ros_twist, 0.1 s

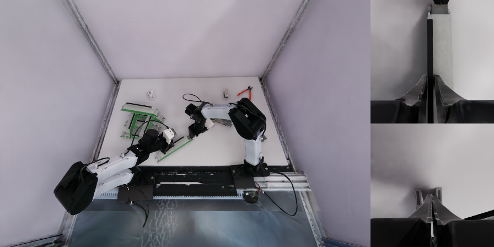R 226 -15 20, -10 11 -99, -87 -50 3, 0. L 176 106 56, 42 -72 -56, -86 -50 0, 7. Camera -145 29 852, 49 -1 -87, -7 -100 -3

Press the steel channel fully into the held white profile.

right_twist: {linear: {x: 0.063, y: -0.109, z: 0.004}, angular: {x: -0.18, y: -0.09, z: 0.01}}
right_gripper: {position: 0.000}
left_twist: {linear: {x: 0.000, y: 0.000, z: 0.000}, angular: {x: 0.00, y: 0.00, z: 0.00}}
left_gripper: {position: 0.000}
